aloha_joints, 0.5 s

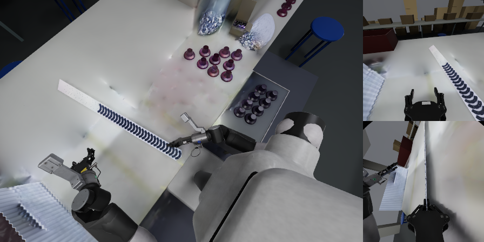R joints -37 5 -3 -114 52 36 13, 309 -39 34, 64 67 -38, 4 -52 -85, 1. L joints -13 21 9 -104 -29 58 11, 570 234 156, 81 -8 -59, -12 -99 -4, 70. Camera 195 7 805, 17 -24 -96, -81 -58 0
[-0.232, 0.361, 0.166, -1.821, -0.502, 1.014, 0.188, 1.00, -0.644, 0.093, -0.058, -1.983, 0.901, 0.626, 0.222, 0.02]

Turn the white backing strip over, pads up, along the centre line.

[-0.232, 0.361, 0.166, -1.821, -0.502, 1.014, 0.188, 1.00, -0.644, 0.102, -0.131, -1.978, 0.942, 0.536, 0.151, 0.00]
